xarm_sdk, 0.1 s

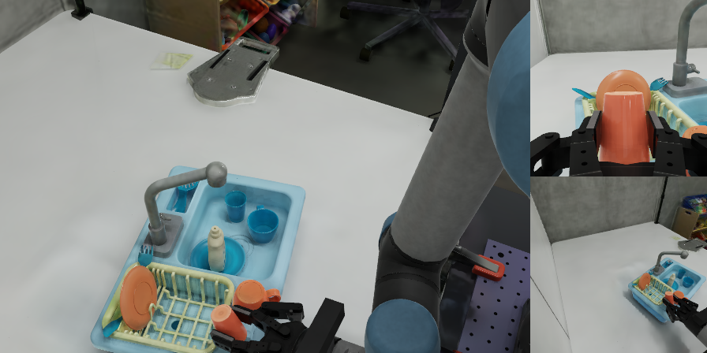R 436 183 164, 98 -1 -18, -2 -100 -4, 35. Camera 215 508 887, 31 -61 -73, -89 -46 0
arm.set_servo_cartesian([436.4, 183.4, 164.4, -168.1, -79.6, -12.9])
arm.set_gripper_position(352)

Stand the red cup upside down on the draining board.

arm.set_servo_cartesian([436.7, 184.6, 149.4, -180.5, -79.8, -0.2])
arm.set_gripper_position(2)
